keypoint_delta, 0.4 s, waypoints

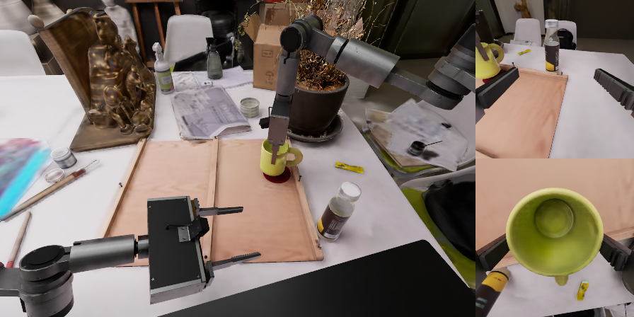R 112 462 491, 0 100 -1, 24 0 97, 79. L 12 409 208, 92 28 28, 29 1 -96, 92. Base. Head -15 45. Camera 573, 0 71 70, 100 0 0

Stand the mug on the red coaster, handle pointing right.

R513518502532500516465500483 L607519527498510519482509513 B500500499 E501500
